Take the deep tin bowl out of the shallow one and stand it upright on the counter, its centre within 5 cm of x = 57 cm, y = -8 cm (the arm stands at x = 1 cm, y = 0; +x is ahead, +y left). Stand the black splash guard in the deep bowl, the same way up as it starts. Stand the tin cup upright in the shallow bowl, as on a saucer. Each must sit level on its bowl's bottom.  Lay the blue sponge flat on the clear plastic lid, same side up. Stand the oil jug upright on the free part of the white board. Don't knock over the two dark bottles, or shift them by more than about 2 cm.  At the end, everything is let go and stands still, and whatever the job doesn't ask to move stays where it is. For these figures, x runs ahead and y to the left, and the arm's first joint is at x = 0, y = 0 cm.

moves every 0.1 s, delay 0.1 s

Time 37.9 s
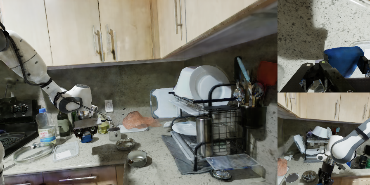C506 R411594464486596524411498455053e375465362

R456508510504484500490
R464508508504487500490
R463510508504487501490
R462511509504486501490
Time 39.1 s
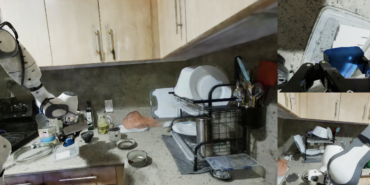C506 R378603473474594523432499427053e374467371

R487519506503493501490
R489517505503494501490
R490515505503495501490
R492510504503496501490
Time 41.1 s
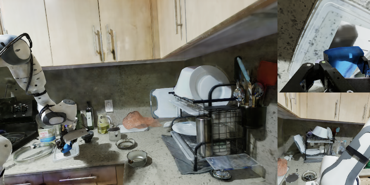C506 R373613475471593523438500422052e376470381

R502500498
R502500498
R501500498
hold
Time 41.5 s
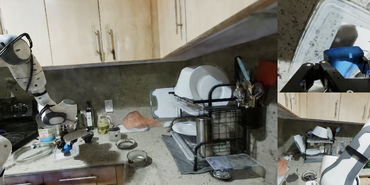C506 R374613475471593523437500422052e377470381

hold
hold
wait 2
R500499500500500500522
R500499500500500500522
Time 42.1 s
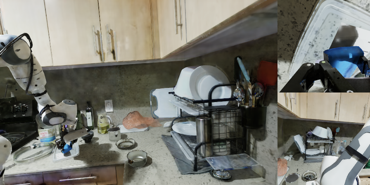C506 R373613474471593523437499422052e377470381

R500499500500500500522
R500499500500500500515
R500499500500500500505
hold
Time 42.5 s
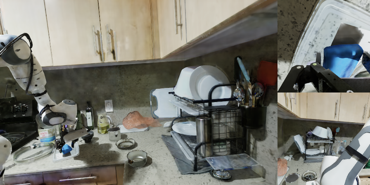C506 R373613474471593523437499422074e377470381

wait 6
R500485499
R500471499
R505455509497506498500
R511444518493513497500
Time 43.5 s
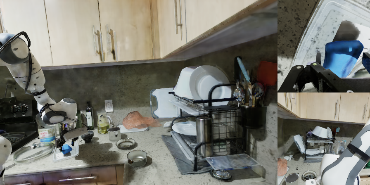C506 R374608476472593523437501422074e376469377

R517446530490519495500
R521452538489522495500
R523466542488523495500
R524477543487522495500
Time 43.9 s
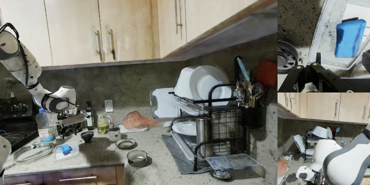C506 R378593483481596521426500433074e374467372

R520489536489518497500
R520495539489518497500
R521499543489518497500
R518500539490516497500
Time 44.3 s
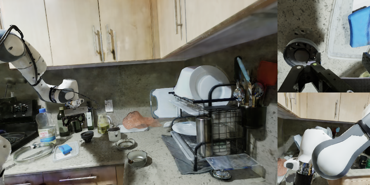C506 R383585493489598515415499448074e376469377

R518503542490515497500
R516506540490514497500
R515508539491513496500
R513509536492512496500
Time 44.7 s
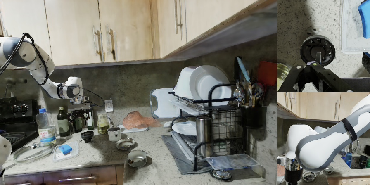C506 R389583502494599509408498460074e380472385

R511513530493510497500
R509516525494508497500
R507518520494506497500
R506517516495505497500
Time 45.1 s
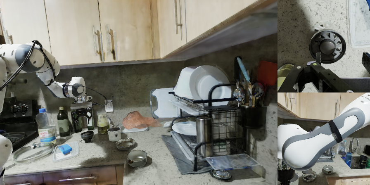C506 R392585509497600505405499469074e382477394

R505516514495505498500
R505515512495505498500
R505514512495504497500
R505514511496504497500
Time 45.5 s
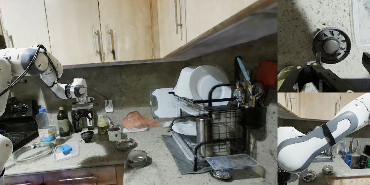C506 R393587512497600504404498471074e382479397

R503512509496503497500
R502511507497503498500
R502509505497502498500
R502508504497502498500
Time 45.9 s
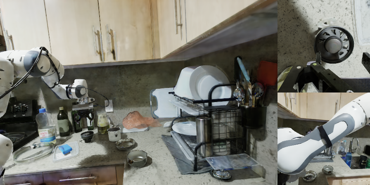C506 R393589513498600503404499473074e383481399

R502508504497502498500
R502508504497502498500
R501507504498501498500
R501506503
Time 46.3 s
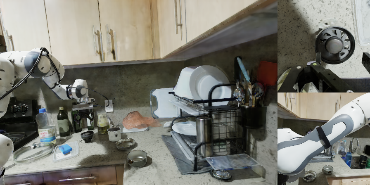C506 R393590514499600501403499474074e383482401

R501503502
hold
hold
R500498499
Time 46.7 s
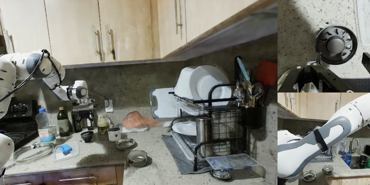C506 R394591514500600500403500474074e382483402

R500498498
R499499498
R499499498
R499499498
R499499498
R499499498
R499499498
R499499498
R499499498
R499499498
R499499498
R499500498
R499500498
R499501498
hold
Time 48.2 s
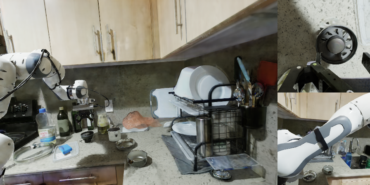C506 R394590514500600500403500475074e382482402

hold
hold
hold
hold
R502510501500500500479
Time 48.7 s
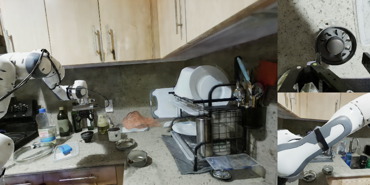C506 R393591514500600500403500474074e382482402

R502519500500500500479
R503520501500500500482
R503523503501500500493
R504523506
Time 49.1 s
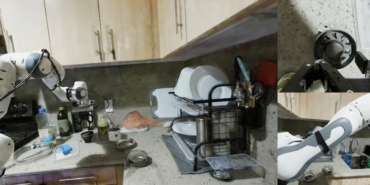C506 R393594512500600499403499474053e382483402

R504522507
R505520507
R505518507
R505516507
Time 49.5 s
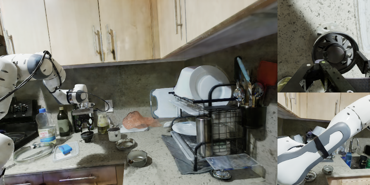C506 R393599512499600499403499474053e383484403

R505516507
R505516507
R505515507
R505512507
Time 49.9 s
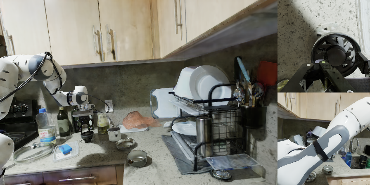C506 R393601512499600499403499474053e383484404

R505509507
R505507507
R505506507
R505506506
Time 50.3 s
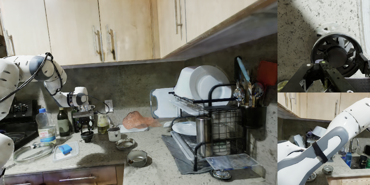C506 R393603512499600500403499474053e383485405

R504504505
R503502504
R501500504
R500498504
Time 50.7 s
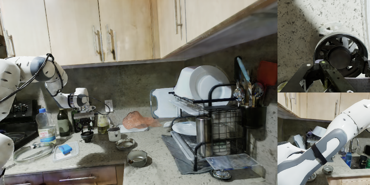C506 R394604513500600500403500474053e383486406

R500498503
hold
hold
hold
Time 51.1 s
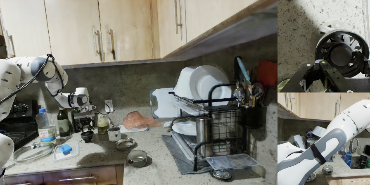C506 R394604514500600501403500474053e384486406

R499500498
R499500498
R499500498
R499500498
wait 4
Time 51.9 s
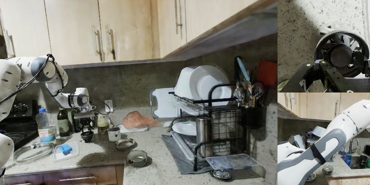C506 R394604514500600500403500474053e384486406

R499499500500500500460
R499499500500500500460
R499499500500500500460
R499499500500500500461
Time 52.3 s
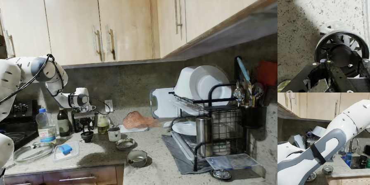C506 R394604514500600500403500474038e384486406

R500499500500500500462
R500499500500500500462
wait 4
R503486497
R507471494
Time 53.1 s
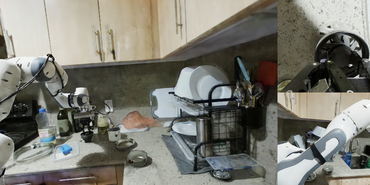C506 R394604514500600500403500474038e383486405

R517466485
R527464477
R534468469
R528479470
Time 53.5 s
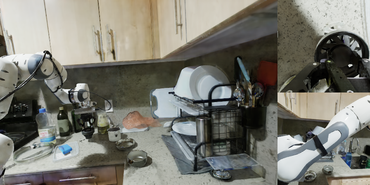C506 R398595512501600500403501476038e384483403

R527485467
R527488465
R529487462500498502490
R523489467500498503490
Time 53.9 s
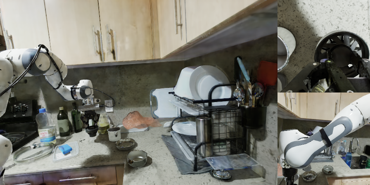C506 R408590506502600499403502476038e385479397

R524489466501498503490
R525489465501498503490
R529490462501498503490
R523491467501498503490
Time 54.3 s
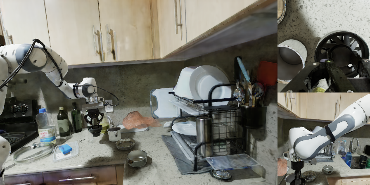C506 R418587498502600499403502476038e386476392

R524492466502498503490
R525492465502498503490
R528492463502498502490
R523493469502498502490
